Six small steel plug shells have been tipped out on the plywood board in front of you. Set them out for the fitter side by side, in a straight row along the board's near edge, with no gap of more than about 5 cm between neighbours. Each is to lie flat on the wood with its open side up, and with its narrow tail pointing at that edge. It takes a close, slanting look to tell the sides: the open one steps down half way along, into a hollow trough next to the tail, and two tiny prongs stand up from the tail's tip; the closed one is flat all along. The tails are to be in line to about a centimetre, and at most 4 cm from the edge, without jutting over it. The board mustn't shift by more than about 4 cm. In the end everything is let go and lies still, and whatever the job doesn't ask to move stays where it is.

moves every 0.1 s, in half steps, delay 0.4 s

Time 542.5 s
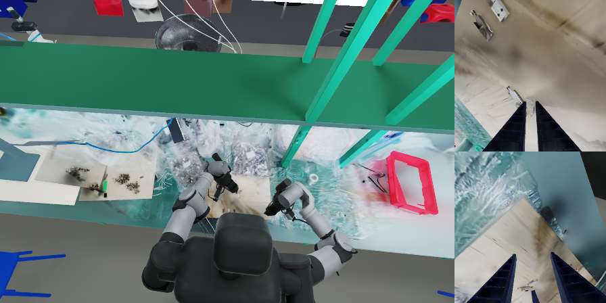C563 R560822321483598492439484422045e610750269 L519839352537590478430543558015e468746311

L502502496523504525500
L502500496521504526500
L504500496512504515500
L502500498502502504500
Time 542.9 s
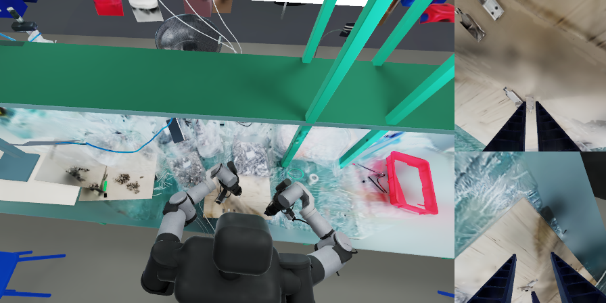C563 R560822321483598492439484422045e610750269 L518839352519598496425518564015e457754309

L494500501
L496500500
L496500500
L494500501
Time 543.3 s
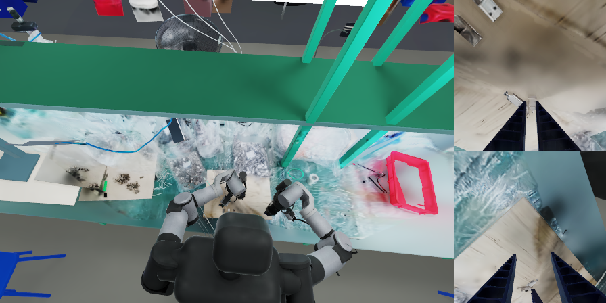C563 R560822321483598492439484422045e610750269 L519839351507600507425500566015e460754308

L496500500
hold
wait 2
L498502502500500502507
L498504502500500500507
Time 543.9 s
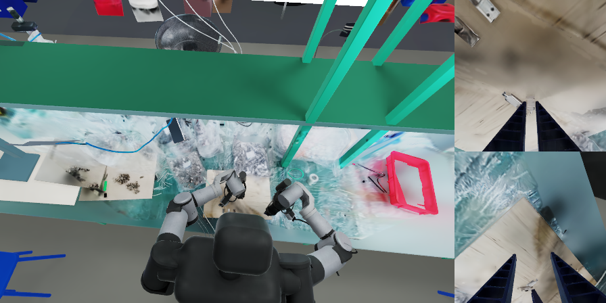C563 R560822321483598492439484422045e610750269 L519839351506600507425500566015e459754308

L500508502
L500510500
L500508500
L504504500
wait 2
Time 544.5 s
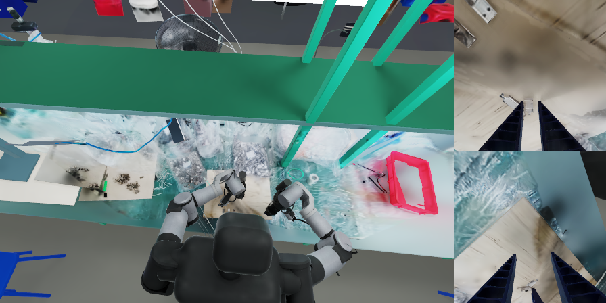C563 R560822321483598492439484422045e610750269 L518840351506600507425500566021e460754308

hold
hold
hold
hold
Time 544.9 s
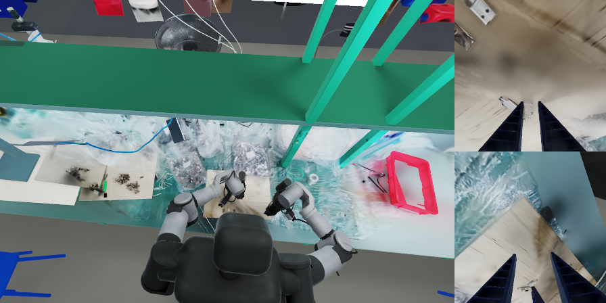C563 R560822321483598492439484422045e610750269 L518841351506600506425500566021e460754308

hold
L500500500500500500479
L500500500500500500479
L500500500500500500490
L500500500500500500490
L500500500500500500490
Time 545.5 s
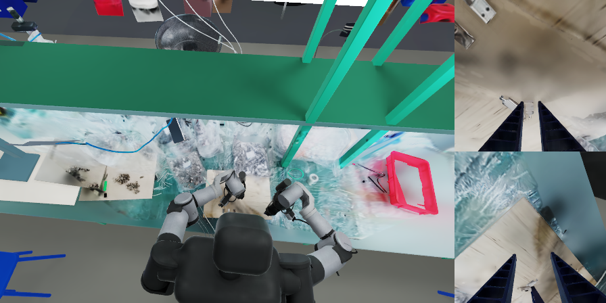C563 R560822321483598492439484422045e610750269 L518841351506600507425500566016e460754308

L500486500
L500472500
L501464488496512502490
L503464473493524505490
L511476454493524505490
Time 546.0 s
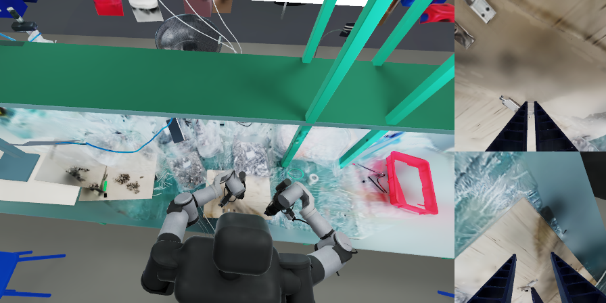C563 R560822321483598492439484422045e610750269 L518840351506600507425500566011e460754308

L513488438495522505490
L511496440494518503490
L504500469496554502490
L497500492500594502490e496478517
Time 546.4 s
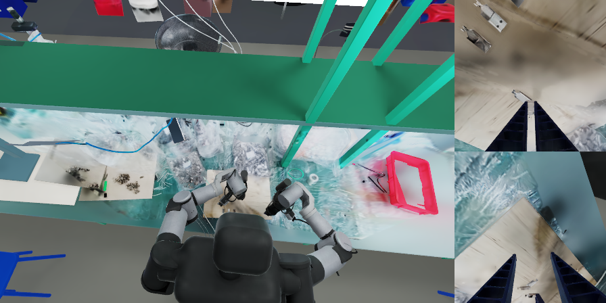C563 R560822321483598492439484422045e610750269 L519834347505600503433501574011e459752310

L495500507504606500490
L495500507504608500490
L494500503504606500490
L495500505504604500490
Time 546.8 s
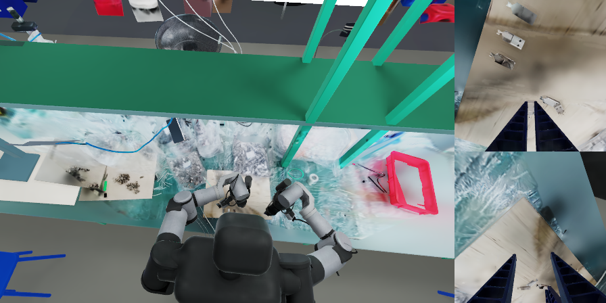C563 R560822321483598492439484422045e610750269 L522833338503600499462502592011e459752310

L495500505504606500490
L496500504504606500490
L500500500504606500490
L500500500504606502490
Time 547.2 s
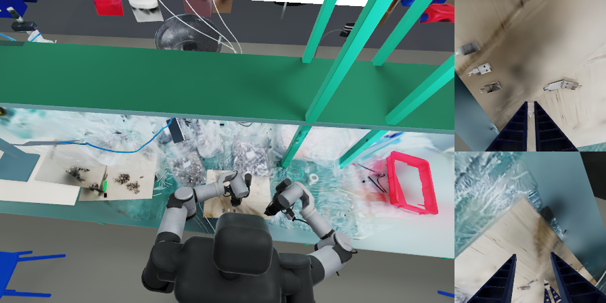C563 R560822321483598492439484422045e610750269 L522833338503600499542499591011e460747313

L505506477498568502490
L509510457494528503490
L508510451494514503490
L506508461494510501490
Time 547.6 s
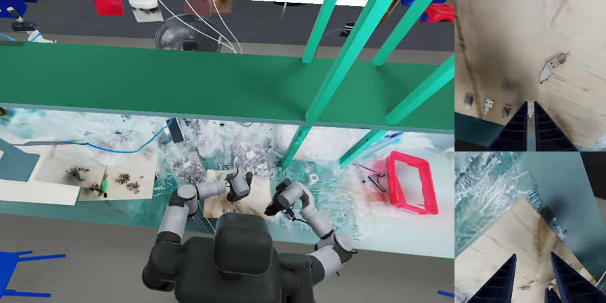C563 R560822321483598492439484422045e610750269 L521833338503600499595497532011e462744314

L505512473494512501490
L502516480494514503490
L500516482494512503490
L498514486494508503490
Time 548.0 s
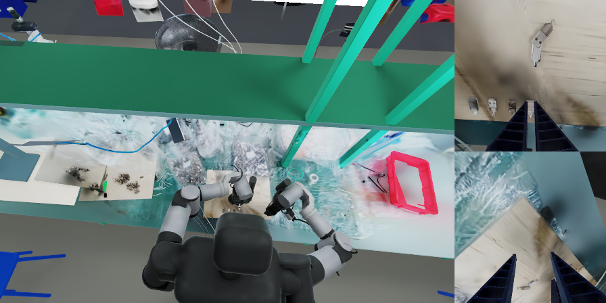C563 R560822321483598492439484422045e610750269 L523834332502600497600499508011e465744313

L499512490496506500490
L499510492
L498512496
L498514498
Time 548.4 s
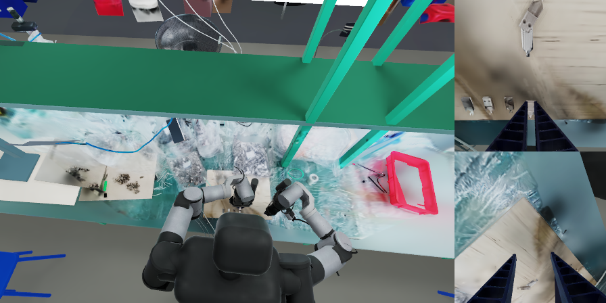C563 R560822321483598492439484422045e610750269 L524837328500600493600500499011e467745312

L500512498
L500506498
hold
hold
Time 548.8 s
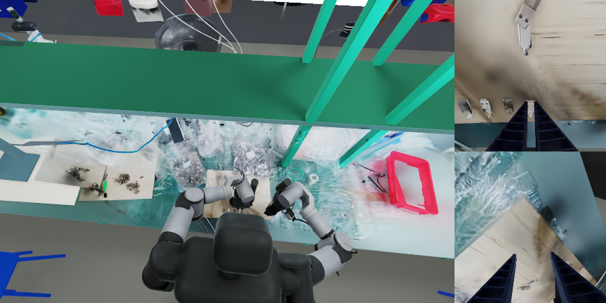C563 R560822321483598492439484422045e610750269 L524839327500600492600499497011e468746311

hold
R500500500500500500477 L498502500500500500514
R500500500500500500477 L498502500500500500512
R500500500500500500487 L498500500500500500509
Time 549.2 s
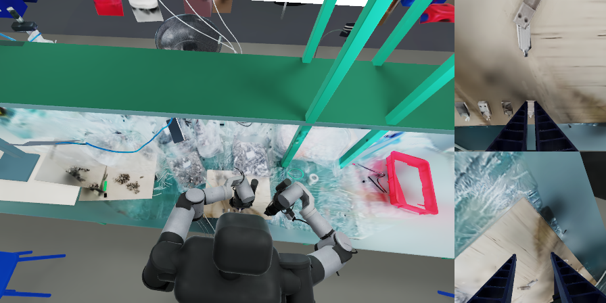C563 R560822321483598492439484422045e610750269 L524840327500600492600500497011e469747311

hold
hold
hold
hold
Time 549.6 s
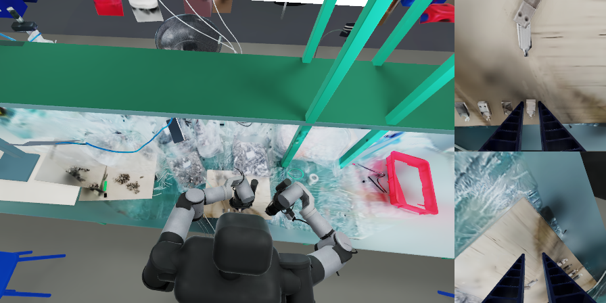C563 R560822321483598492439484422023e610750269 L524840327500600492600499497021e469747311

L500490500
L500478500
R489504509504484498500 L484464502
R478506521508470497500 L468456502
R471508526508468497500 L448462504
R471508526508474497500 L442470501
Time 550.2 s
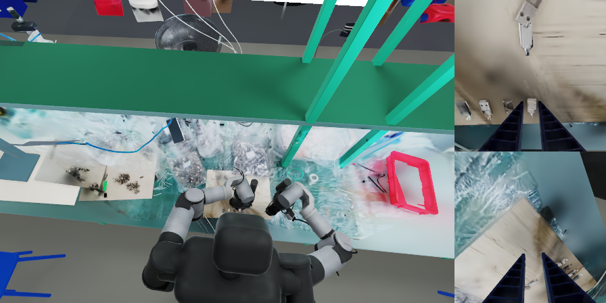C563 R560822321483598492439484422023e610750270 L523839327500600492600500497021e467746311

R469508526506476497500 L434474500
R480506516504486498500 L459482497
R482506516504486498500 L458486499
R476510521504478498500 L444484501
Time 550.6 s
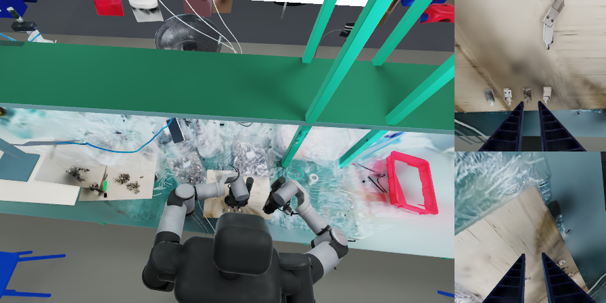C563 R556823325487599494455489412023e607751274 L515832328500600492600500497021e458743315

R469510526506474497500 L428482504
R482506516504486498500 L462488498
R484506514504486498500 L460490499
R478508521504478496500 L444488501
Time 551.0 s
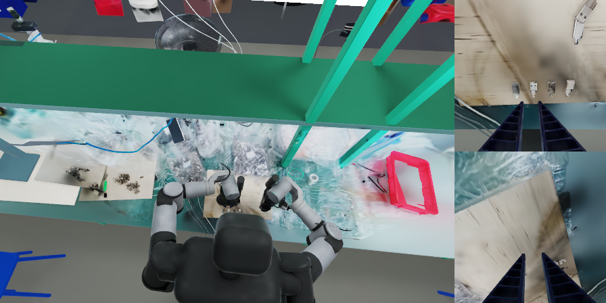C563 R551825329489599496467493406023e603751279 L504828328500600492600500497021e446742316

R471508524505476495500 L430486504
R473508523505474495500 L436486501
R475510523504472496500 L434486504e441494479
R477508523504476496500 L440488503e449498478
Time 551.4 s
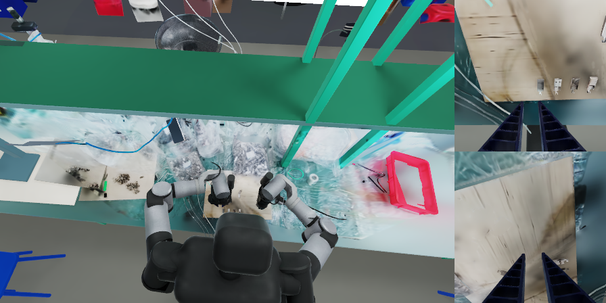C563 R547826333492600498480496402023e598752284 L493826328500600492600500497021e435739316

R475510525505472493500 L448492500
R469512528505466491500 L452492502
R465510528505464491500 L474494501
R469510528505464491500 L494498501
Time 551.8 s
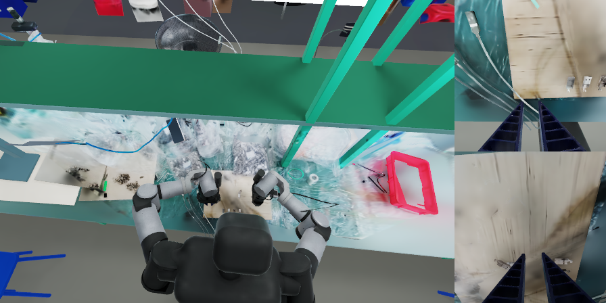C563 R541828338495600500499500400023e591751290 L479823329500600492600500497021e422737313

R473512525505464491500 L504498500
R473512525503464492500 L504498500
R475512523503462492500
R477510523503464490500
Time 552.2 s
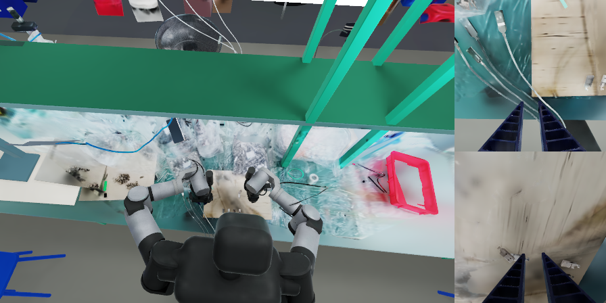C563 R535830343500600503523503403023e583750296 L471822330500600492600500497021e416735310

R487506514501480494500
R489506511501482494500
R489508511501476492500
R483506512501476494500
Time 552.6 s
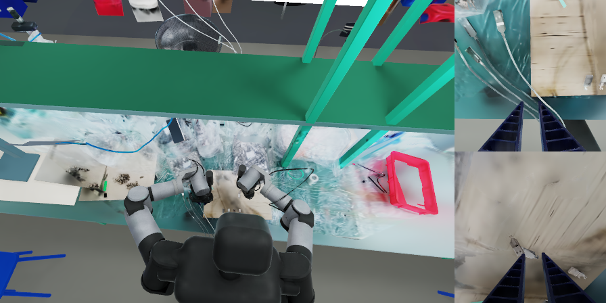C563 R530832348505600507549503413023e574748300 L471822330500600492600500497021e416735310

R491506509501480494500
R493508507501482494500
R491508507501482494500
R493506507499482494500
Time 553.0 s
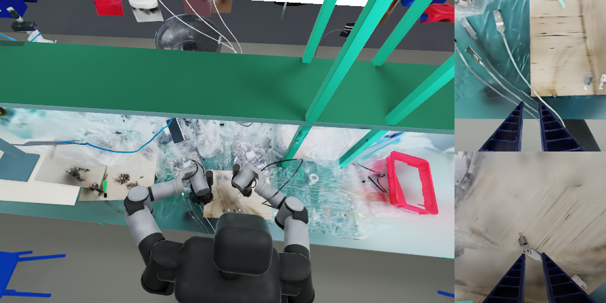C563 R527833351508599509563501422023e568747302 L471822330500600492600500497021e416735310

R496502504500490498500
R496504502500482496500
R496508502501468490500
R494506501501478492500
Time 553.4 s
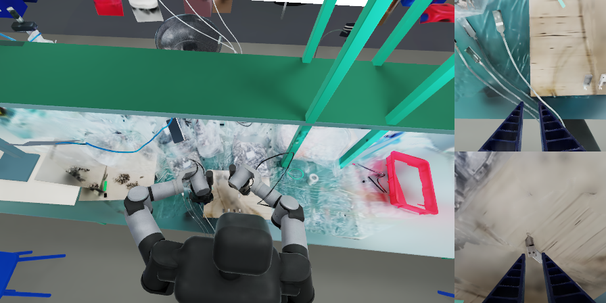C563 R525835352511599511573499431023e564746303 L471822330500600492600500497021e416735310

R498502500500494498500
hold
hold
hold
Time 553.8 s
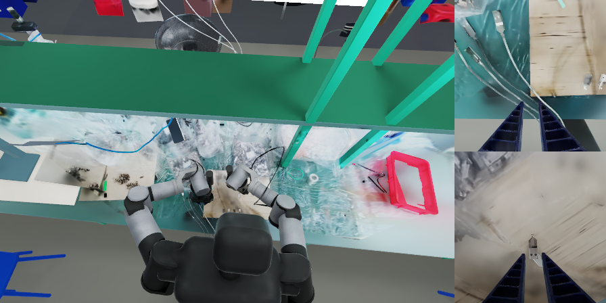C563 R525835353514598513582496443023e561745304 L471822330500600492600500497021e416735310

R500504500
R500508498500500502500
R500510496
R502512496500502502500
R502512498502502504500
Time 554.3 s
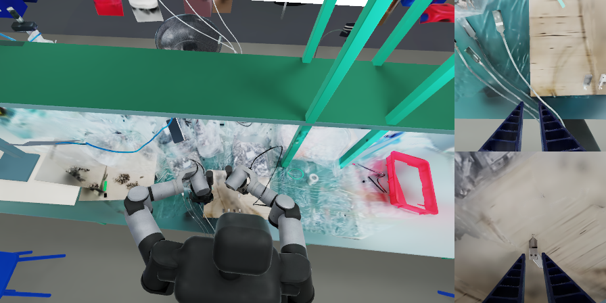C563 R525836353514598513583495444023e560745304 L471822330500600492600500497021e416735310

R502510498
R500510496
R500512496500500502500
R500512496
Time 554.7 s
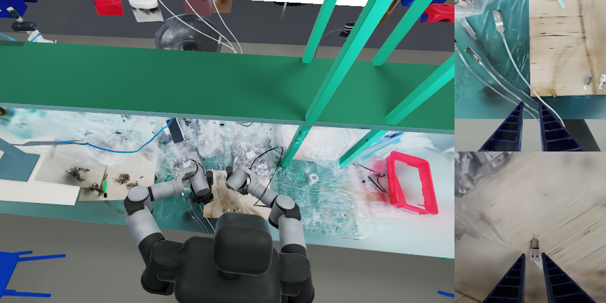C563 R524837353512598513583497444023e561746303 L471822330500600492600500497021e416735310

R502506498
R502504498
R502502498
hold
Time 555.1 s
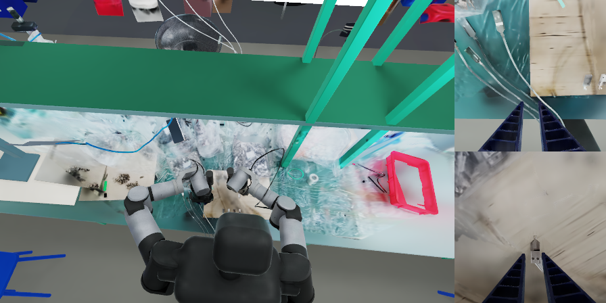C563 R524839353511598514583499444023e562747303 L471822330500600492600500497021e416735310

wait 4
R500502500500500500478
R500500500500500500478
R500500500500502500490
R500500500500502500490
R500500500500500500490
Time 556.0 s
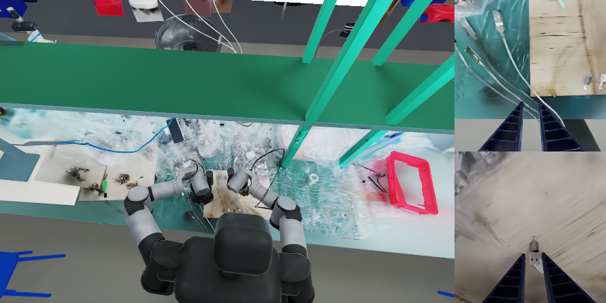C563 R525840352511598514583499444017e562748303 L471822330500600492600500497021e416735310

hold
hold
hold
hold
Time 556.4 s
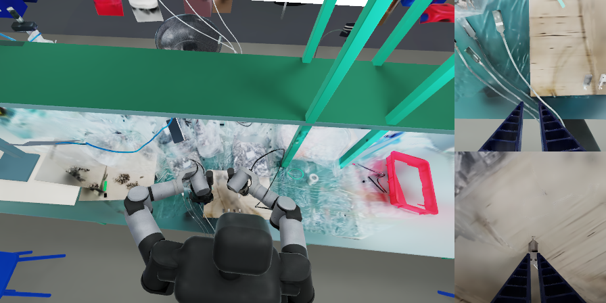C563 R525840352511598514582499443011e562747303 L471822330500600492600500497021e416735310

R500492500
R500482500
R505472489491514505490
R510468479481526508490
R524474463479528509490
R530484446481526506490
R525492453484518504490
R508496479496554500490
